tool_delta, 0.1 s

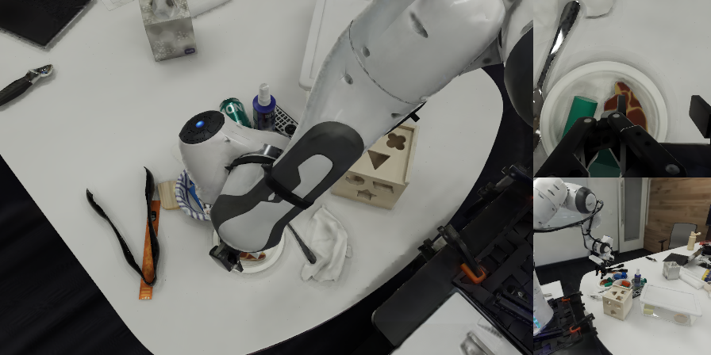R -33 843 259, 17 95 -24, -56 -11 -82, 62. Camera 918, 0 89 45, 100 0 0

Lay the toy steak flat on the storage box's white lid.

R482497533502499496501
